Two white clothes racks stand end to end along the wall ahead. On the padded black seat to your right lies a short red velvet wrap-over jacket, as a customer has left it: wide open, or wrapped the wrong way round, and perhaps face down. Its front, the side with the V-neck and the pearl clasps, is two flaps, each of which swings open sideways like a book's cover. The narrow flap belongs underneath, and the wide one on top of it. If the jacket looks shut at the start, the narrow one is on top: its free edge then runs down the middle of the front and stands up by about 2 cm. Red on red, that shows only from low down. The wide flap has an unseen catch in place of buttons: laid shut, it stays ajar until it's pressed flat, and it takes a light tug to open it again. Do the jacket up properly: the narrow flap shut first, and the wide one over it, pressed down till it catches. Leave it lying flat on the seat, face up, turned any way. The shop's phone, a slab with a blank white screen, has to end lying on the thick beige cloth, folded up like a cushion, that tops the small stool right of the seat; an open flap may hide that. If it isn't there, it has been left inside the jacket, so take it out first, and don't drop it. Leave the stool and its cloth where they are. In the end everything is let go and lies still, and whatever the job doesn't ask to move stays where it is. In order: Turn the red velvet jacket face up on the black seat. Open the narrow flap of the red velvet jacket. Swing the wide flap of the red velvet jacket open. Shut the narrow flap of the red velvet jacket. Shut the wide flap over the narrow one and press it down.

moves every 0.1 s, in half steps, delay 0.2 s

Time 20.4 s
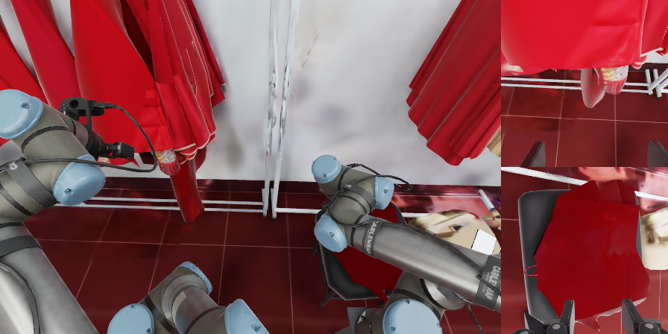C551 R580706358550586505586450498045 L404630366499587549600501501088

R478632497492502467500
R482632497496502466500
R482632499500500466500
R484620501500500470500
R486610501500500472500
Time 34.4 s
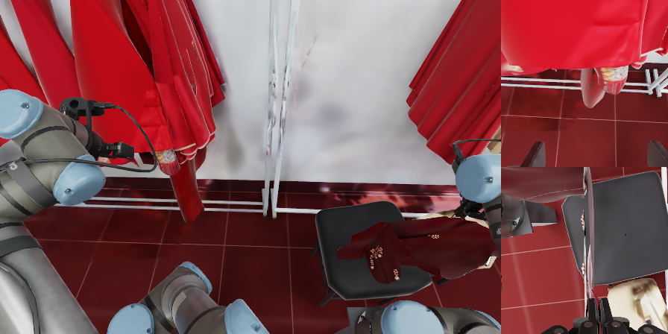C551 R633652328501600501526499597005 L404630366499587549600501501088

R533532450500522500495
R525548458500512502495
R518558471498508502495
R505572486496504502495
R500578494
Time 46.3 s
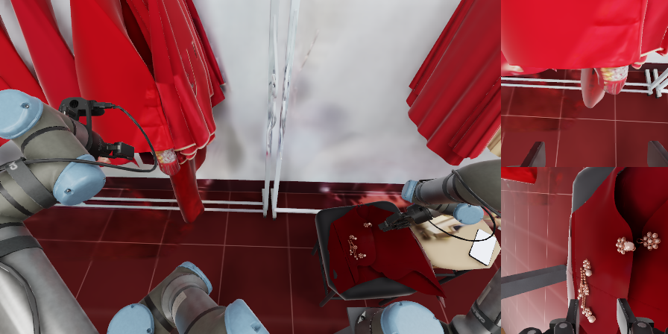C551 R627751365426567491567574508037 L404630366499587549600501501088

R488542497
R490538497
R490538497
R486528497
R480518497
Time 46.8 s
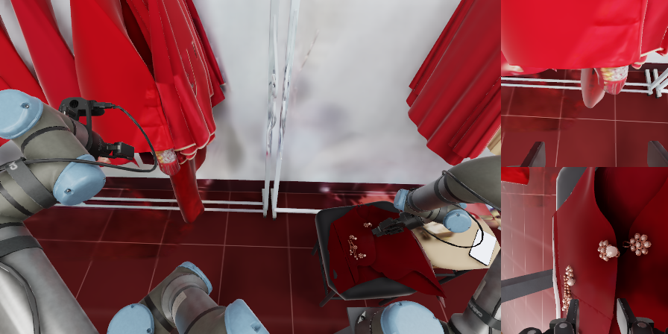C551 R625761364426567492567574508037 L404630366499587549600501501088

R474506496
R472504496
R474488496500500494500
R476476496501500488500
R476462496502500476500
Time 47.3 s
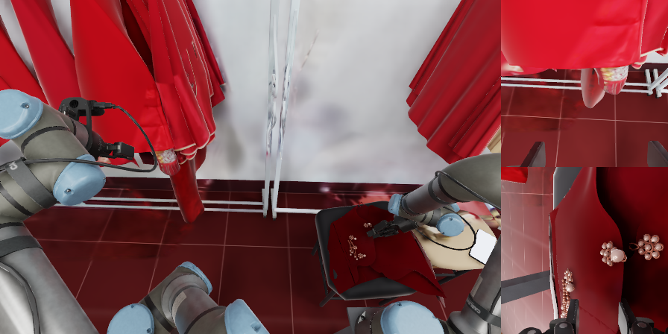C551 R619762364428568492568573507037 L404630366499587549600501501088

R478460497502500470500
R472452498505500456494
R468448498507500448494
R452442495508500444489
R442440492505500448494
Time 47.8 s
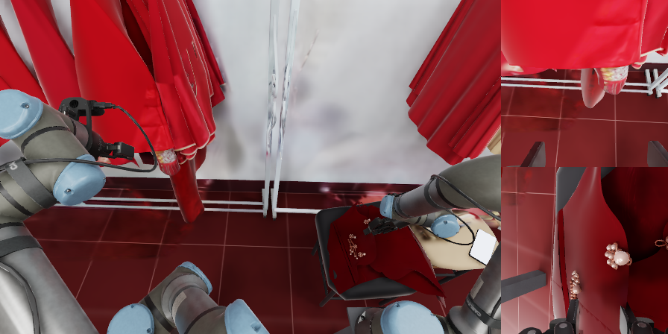C551 R614754363448585494584553509032 L404630366499587549600501501088

R430448491505500450492
R424458493505500450500
R420474491508500444495
R416484490508500440500
R416502490508500436500
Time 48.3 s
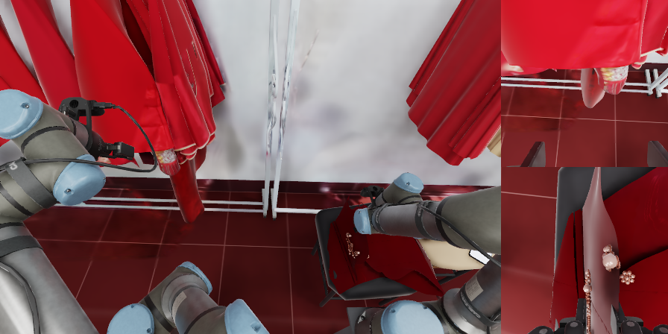C551 R599743362486599498598514511023 L404630366499587549600501501088

R416514490506500436500
R420530491506500440509
R424540491506500444509
R438544494507500454512
R450544495505500460500
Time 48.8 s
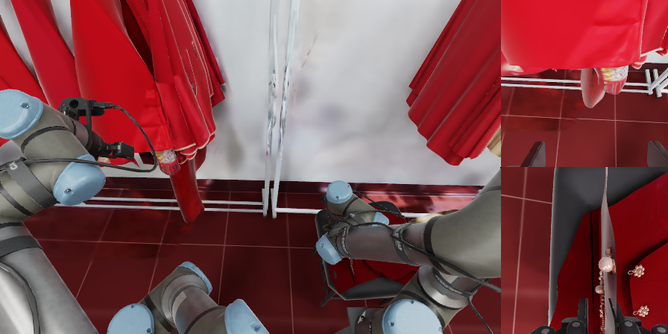C551 R581747359534594503594466510029 L404630366499587549600501501088

R464538496504500468506
R468534496504500472500
R466508496503500484505
R460488497501500490500
R458470497500500498505
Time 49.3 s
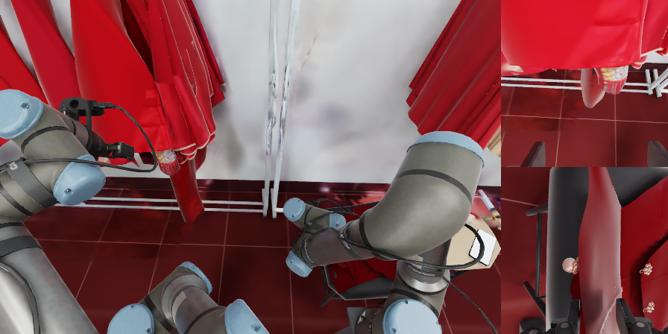C551 R572755358556583506582444509036 L404630366499587549600501501088

R460470495
R476480496
R488492499
hold
hold
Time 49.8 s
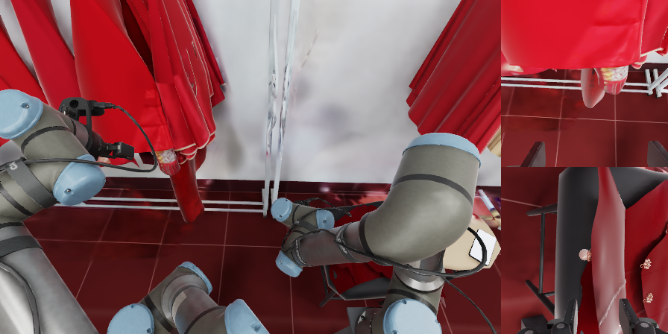C551 R565750358557582506582443509041 L404630366499587549600501501088

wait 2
R504474496
R511448491
R537434484
R559442480
R598470481
R615494482
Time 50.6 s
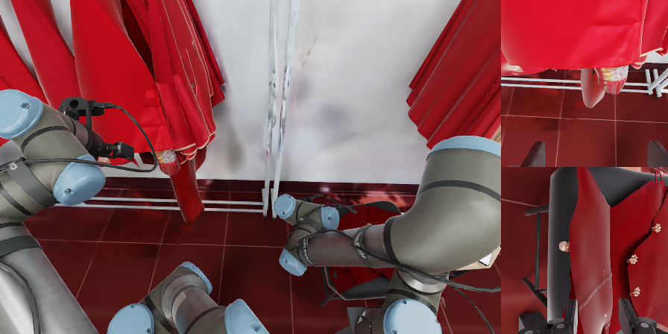C551 R570741355557582506582443509041 L404630366499587549600501501088

R629520485500500496500
R623528484500498494500
R607542487501498490500
R591550490501498488500
R565546494501500488500
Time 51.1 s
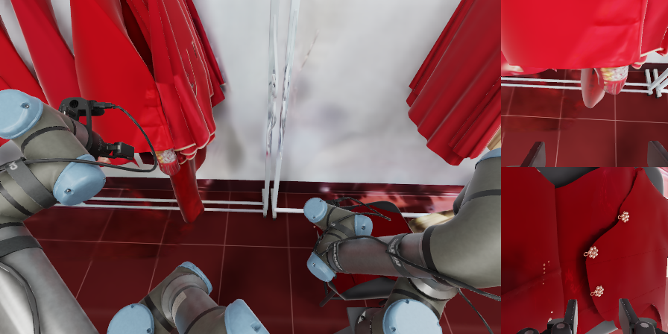C551 R596743352559581507580441509041 L404630366499587549600501501088

R550534495501500490500
R526516496
R512508497
hold
hold
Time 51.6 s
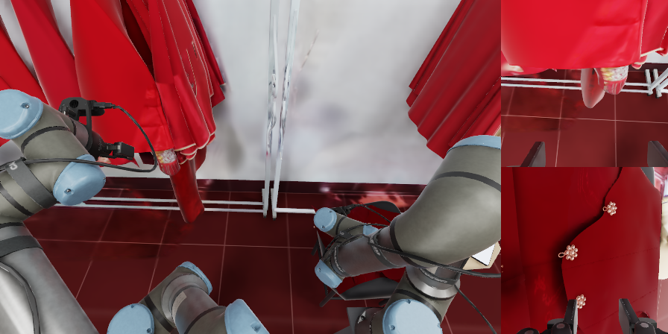C551 R605750351564577507576436508041 L404630366499587549600501501088

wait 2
R510522499
R518546499
R522558499
R516552501
R512542501
R510538501
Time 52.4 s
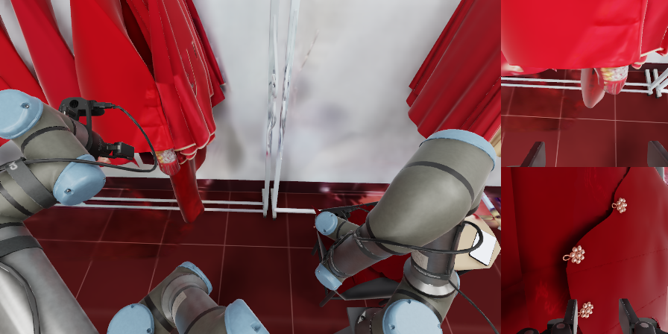C551 R608760351564577507576436508041 L404630366499587549600501501088

R508536501
R508536501
R512528501
R518518503
R522508503
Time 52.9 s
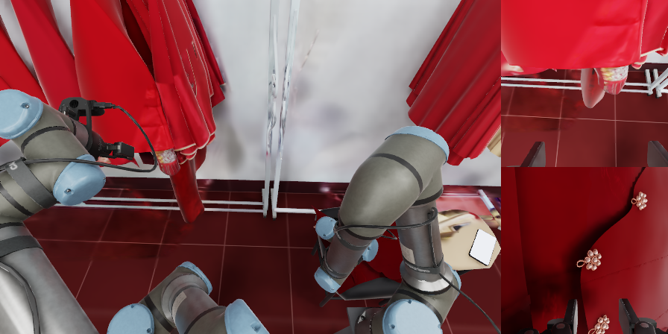C551 R610767351564577507576436509041 L404630366499587549600501501088

R526502502
R522492501
R516482501
R506472500
R504468500
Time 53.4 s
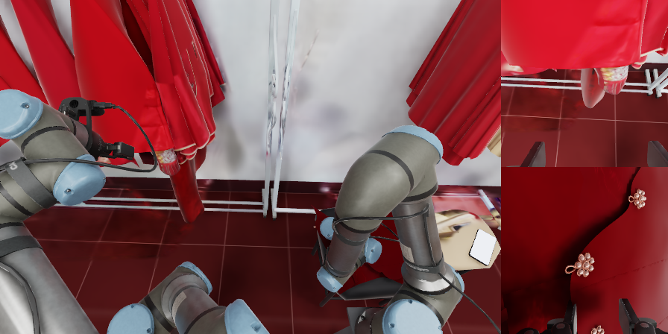C551 R614766352564577507576436509041 L404630366499587549600501501088

R504462500
R506458502
R512448503
R516442503
R522432501500500506500
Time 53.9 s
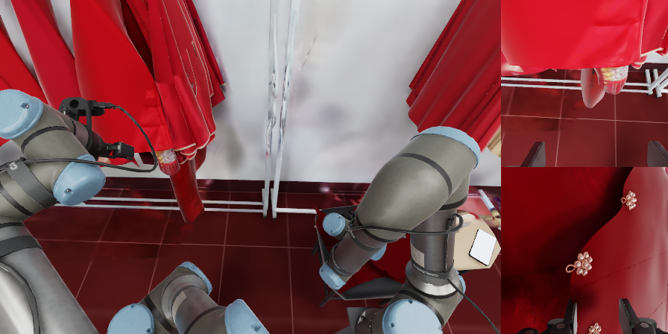C551 R615758352564577507576436509041 L404630366499587549600501501088

R526426502499500512500
R542408505499500522493
R554396506500498528493
R570390509506496532489
R575394511510492535500
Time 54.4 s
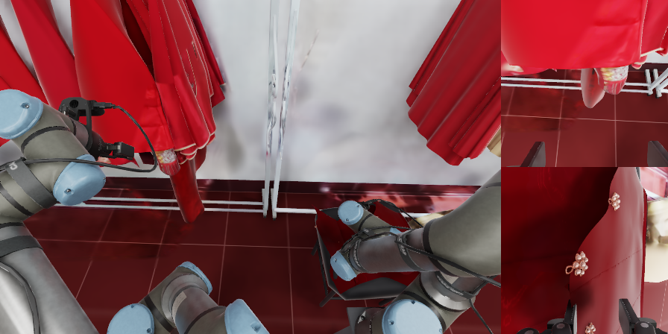C551 R624738353552585507584447509034 L404630366499587549600501501088

R589404514516490535493
R597410515520490537500
R607426515524492538494
R613434516523492540500
R619450516525492540495
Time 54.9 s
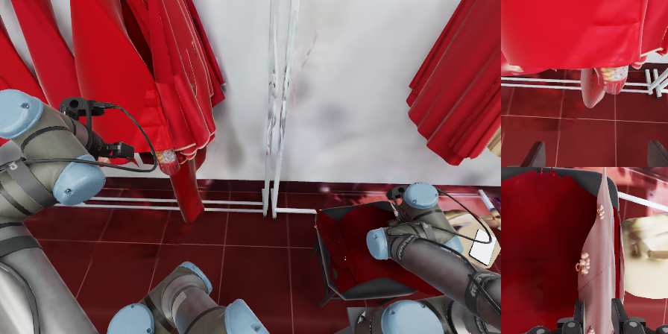C551 R643719355528594520595469510027 L404630366499587549600501501088

R625458516525494542500
R627476517525498542500
R631486517525500542500
R629508515519500543500
R629518515513500543500
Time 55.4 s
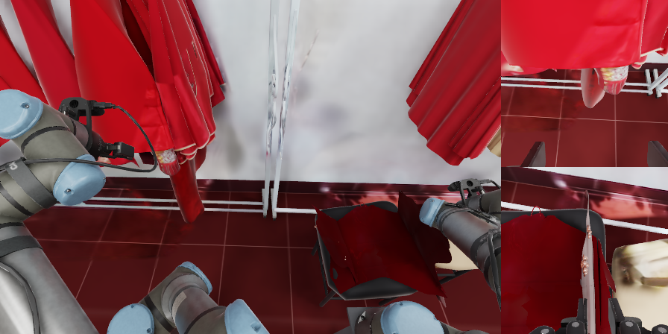C551 R670711359496592539599499510022 L404630366499587549600501501088

R625536514505500542505
R621546512499502540505
R613562512497500538509
R607570511495500538500
R590570510498500532506
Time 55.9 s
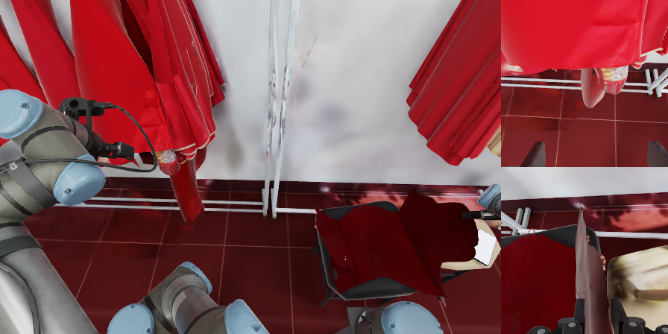C551 R698719363468584544594531510027 L404630366499587549600501501088

R576566507496500528500
R550552503499500520500
R538542503499500516500
R528534502499500512500
R528534502499500510500
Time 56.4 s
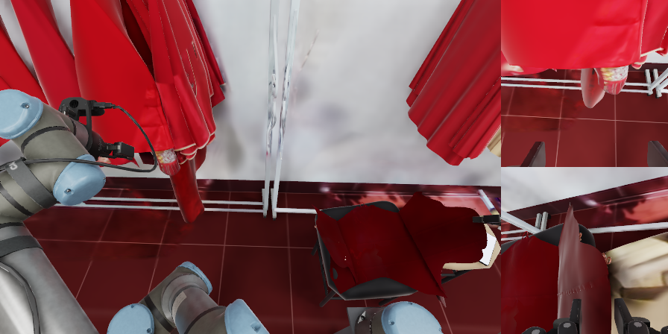C551 R714732364451576542586550510033 L404630366499587549600501501088

R528534502499500510500
R526532502499500510500
R534512504497500508506
R540490505500500504506
R544474505500500502508
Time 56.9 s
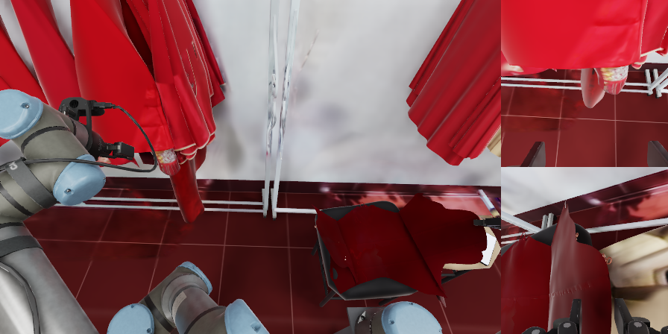C551 R721739365445573541582557509035 L404630366499587549600501501088

R540474501
R524484502
R512494499
hold
hold
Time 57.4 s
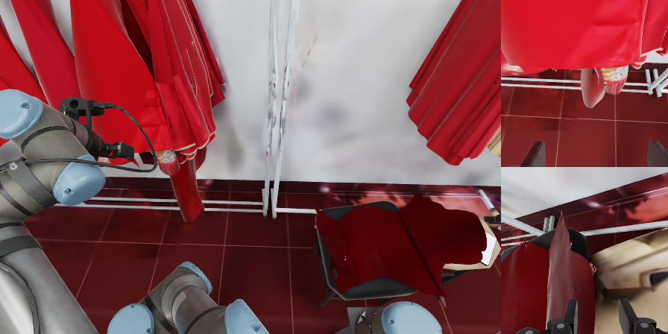C551 R727735366444572541581557509040 L404630366499587549600501501088

R497474492
R493448483
R472418474
R456410469
R416432470
R391460475
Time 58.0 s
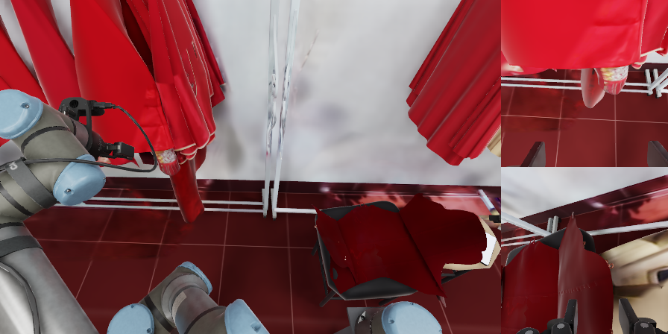C551 R723723362444572541581558509040 L404630366499587549600501501088

R367484477
R367486477
R365490479500500496500
R367492483498500494500
R365498487495500486500
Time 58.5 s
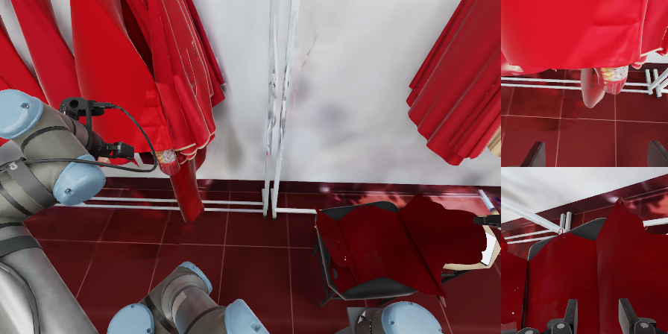C551 R695718356445573541582557509040 L404630366499587549600501501088

R366502491493500480500
R366508495492500469500
R368512499490500465500
R366514501487500459500
R368514501487500459500
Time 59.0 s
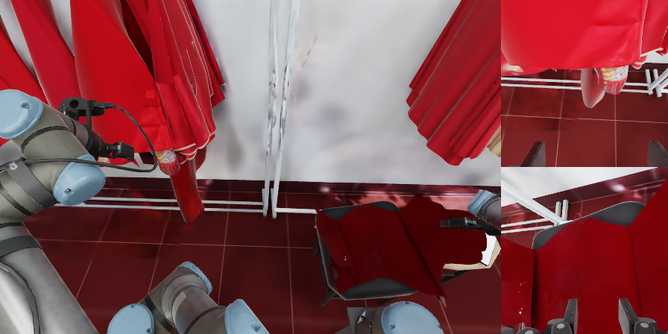C551 R665719354459583537590542506040 L404630366499587549600501501088

R366512501487500457500
R368514501489500459500
R368514501489500459505
R368514501489500459505
R368512501487500457506
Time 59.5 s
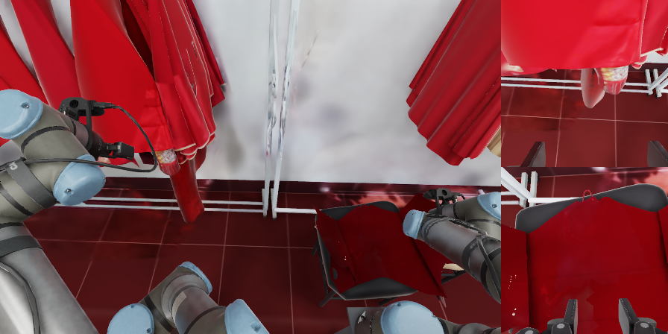C551 R634723355488595527599511504040 L404630366499587549600501501088

R368512501487500457500
R368512501487500457500
R368514501489500459500
R368514501489500459500
R367512503489500459500
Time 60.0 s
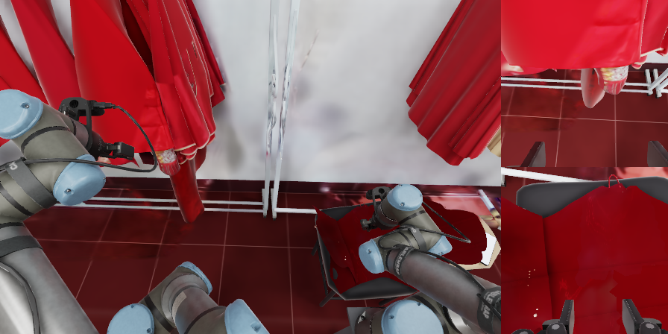C551 R601726355524596516597475504047 L404630366499587549600501501088

R365510503489500459500
R365512503489500461500
R377528504490500465500
R389542505490500471500
R423568507495500482500
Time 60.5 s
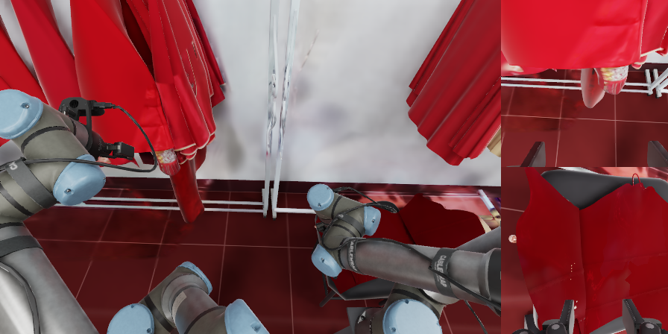C551 R572731355551586508585448508047 L404630366499587549600501501088

R445582510497500492500
R471576508
R480558507
R490528503
R494512502
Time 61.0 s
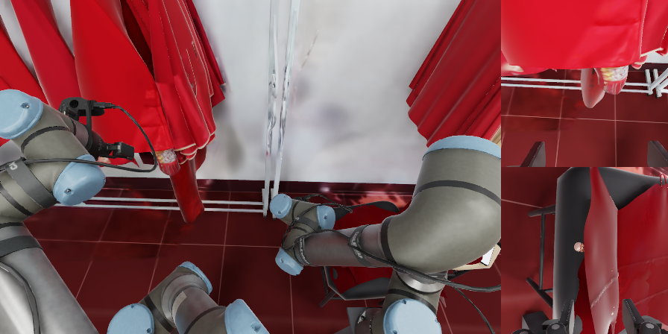C551 R562745357556582506582443509047 L404630366499587549600501501088

hold
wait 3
R512512503
R524526504
R538538505
R538540503
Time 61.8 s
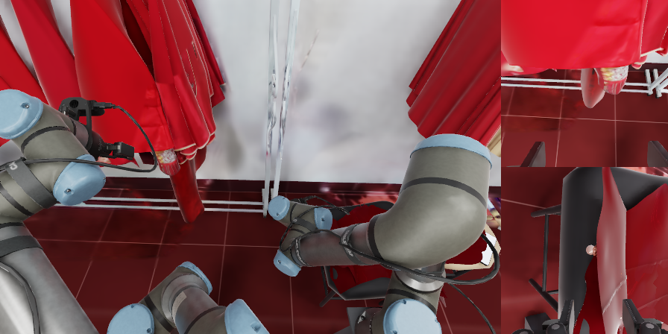C551 R563748358556583506582444509047 L404630366499587549600501501088

R540532505500500502494
R542524505500500504494
R552492505499500518485
R562468506496500530490
R568448507495500544487
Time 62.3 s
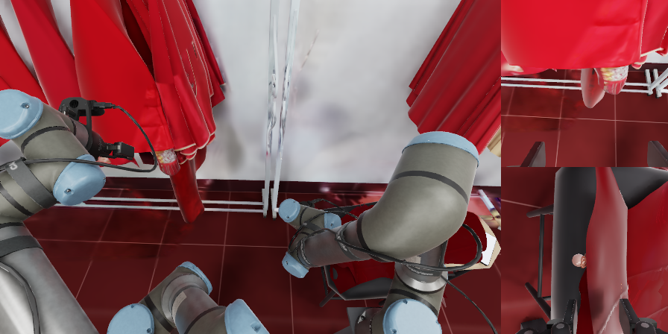C551 R573753359550586506586449509036 L404630366499587549600501501088

R568450507495500548495
R574456507494500554491
R576464507494500558495
R582480507494500560495
R582490507494500560500
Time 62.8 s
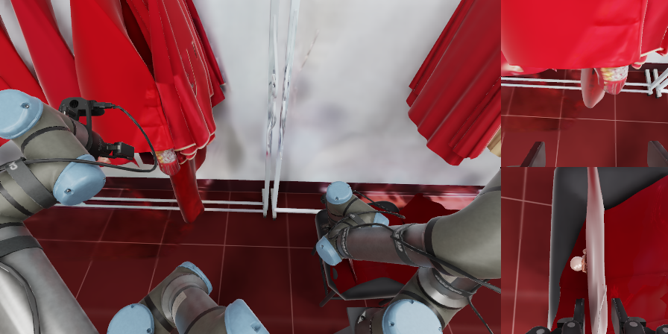C551 R588743360517599502598483511023 L404630366499587549600501501088

R584508510494500558500
R579518511494500556500
R576536509495500552507
R574542507495500550507
R566556504495500548513
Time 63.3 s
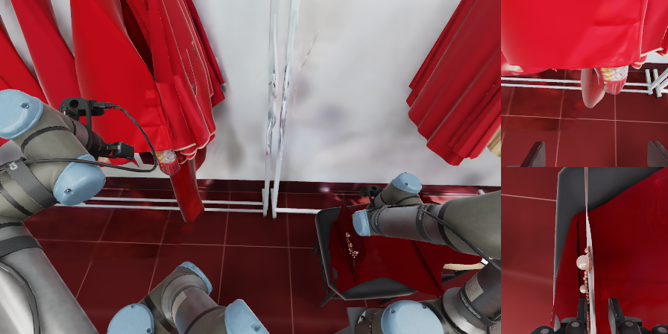C551 R607746363468595497594532510025 L404630366499587549600501501088

R558562506495500548506
R544570505495498544510
R536572502495500540505
R526562500496500526505
R522552499497500518500
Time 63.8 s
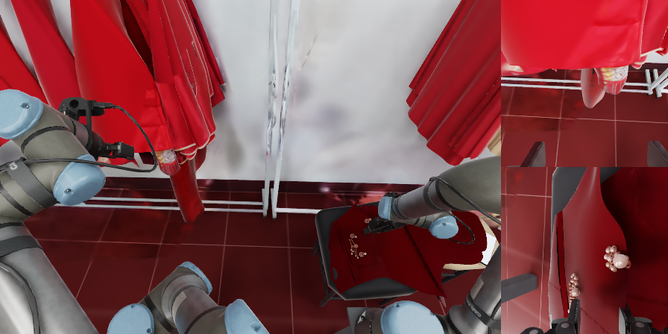C551 R618759364440580494579560509039 L404630366499587549600501501088

R522524501499500508500
R528508502
R532486502
R534478504
R522480503
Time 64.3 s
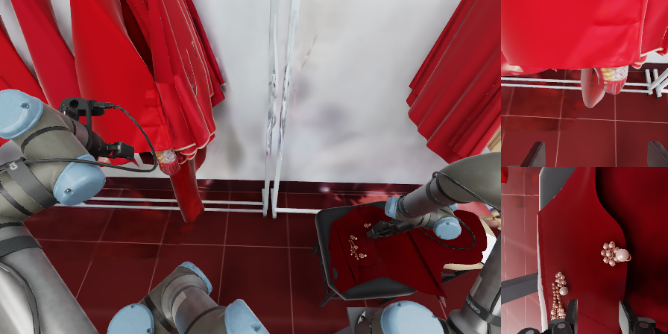C551 R623764364434575493574567508040 L404630366499587549600501501088

R510490501
hold
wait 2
R526488498
R552474498
R590452498
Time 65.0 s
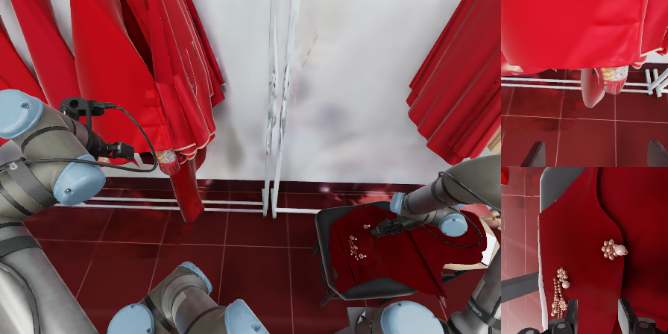C551 R626762364434575493574567508040 L404630366499587549600501501088

R610442497
R624434498
R624436498
R624436498504502500500
R624438498508506501500
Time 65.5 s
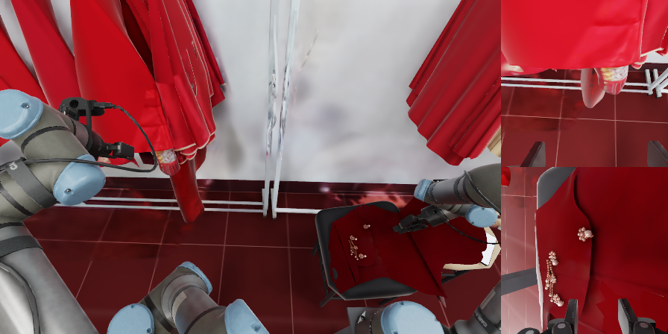C551 R650749364434575493574567508040 L404630366499587549600501501088

R626440498514510499500
R626444498518514497500
R628444499522516495505
R626444500524518496505
R626444500524518496507
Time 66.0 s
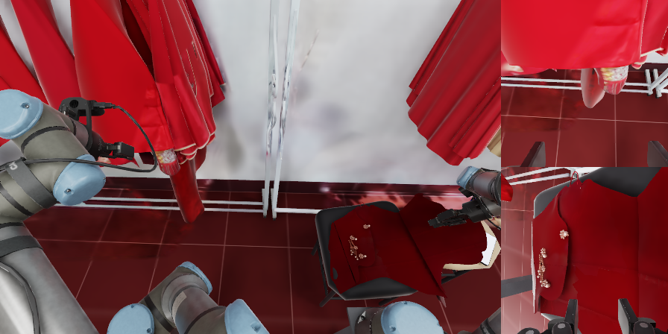C551 R679735364435576507576564509040 L404630366499587549600501501088

R626446500524520496500
R628446501524520496500
R628446501524520496500
R620466504520516497500
R614490506518512497500
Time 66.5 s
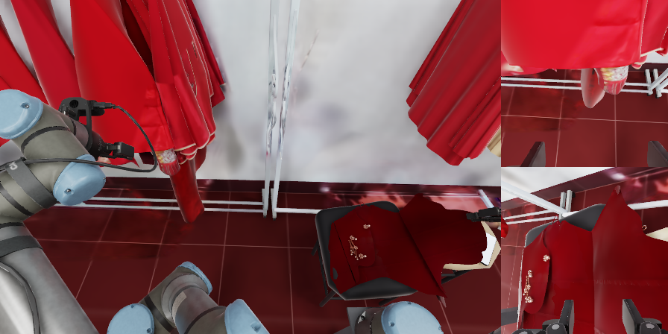C551 R711721364442574533580559509047 L404630366499587549600501501088

R594532510510508499500
R579560511506504498500
R553566512
R542552509
R520528505
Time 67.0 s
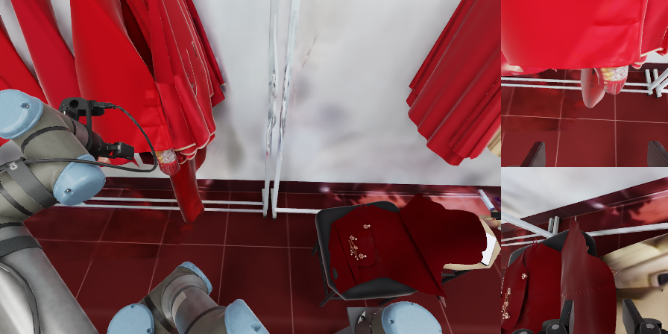C551 R728728366444572541581557510047 L404630366499587549600501501088

R508514501
hold
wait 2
R486516497
R474528496
R462536495
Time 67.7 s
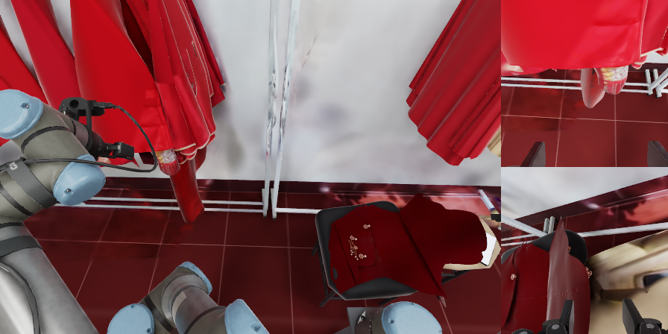C551 R730733366444572541581557510047 L404630366499587549600501501088

R464532500
R460522499500502498494
R460512499500502494494
R442470496501502484486
R428438493504500476492
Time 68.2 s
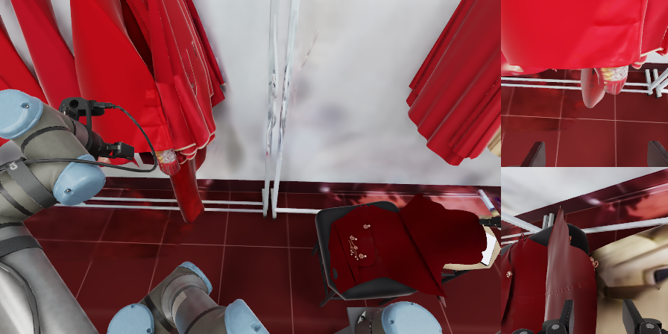C551 R722739365445573541582556509041 L404630366499587549600501501088

R412410492504500470488
R408410492504500466495
R400418491502500464493
R395424489505500462500
R387438488503498462494
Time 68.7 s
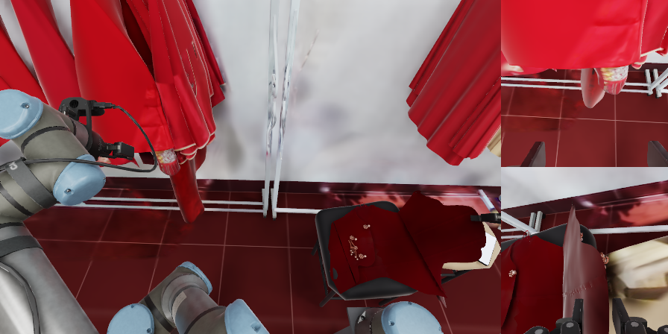C551 R701721363466583543594533510027 L404630366499587549600501501088

R383446488503498460500
R379466488495498460495
R377476486489500457500
R373494485481500457500
R373502485479500456500
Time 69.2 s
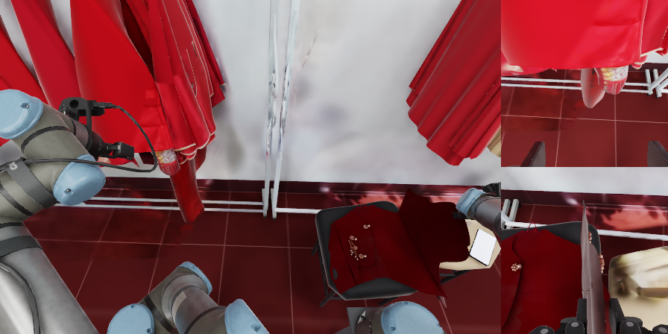C551 R677712360490591541599506511021 L404630366499587549600501501088

R375522486477502458500
R379530484477504458500
R383548484477508460506
R387554486478508462506
R395572487480510463510
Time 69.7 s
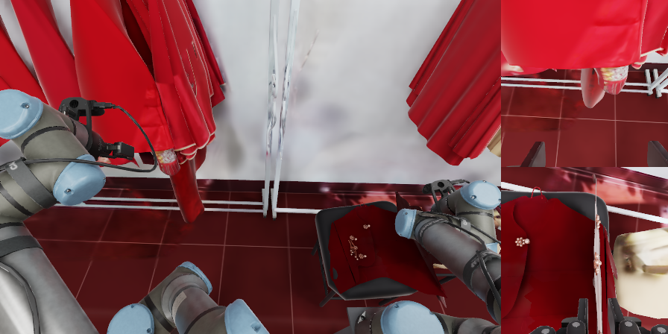C551 R646718356525594522595472510024 L404630366499587549600501501088

R401578487480510463505
R413590488482510465508
R421594489486508467500
R441590490494504472506
R452578493498502476500
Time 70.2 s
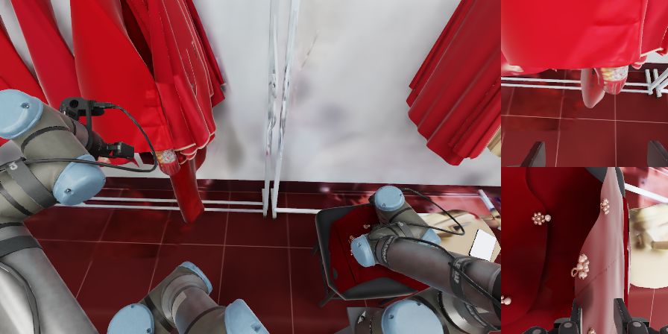C551 R627735353549587507586450509035 L404630366499587549600501501088

R468558496501500484500
R474546498501500488500
R480538499503500490500
R480538499501500490500
R474524498501500492500
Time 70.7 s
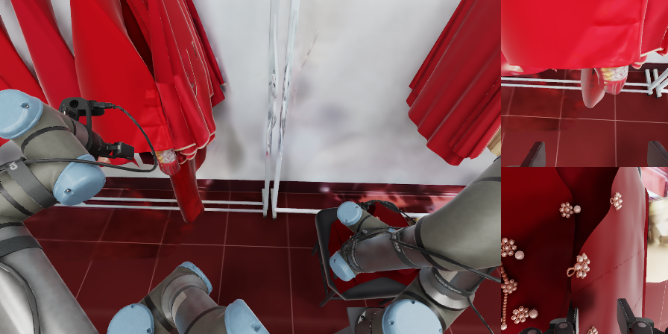C551 R619748352561579507579439509037 L404630366499587549600501501088

R470510498
R466490498
R464482498502500498500
R476484498
R488494499
